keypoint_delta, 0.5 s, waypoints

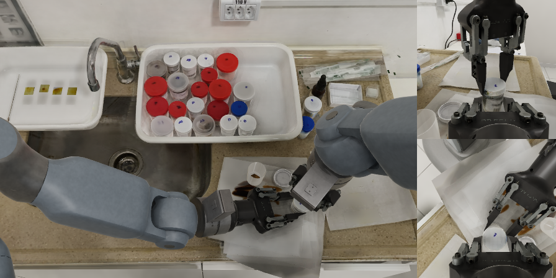R 201 779 228, 0 100 0, -74 1 67, 42. L 198 810 227, 90 39 20, 22 0 -98, 36. Camera 836, 0 90 43, 100 0 0

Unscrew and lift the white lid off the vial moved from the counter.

R500499500500500560500500443 L500500500492499536508500466
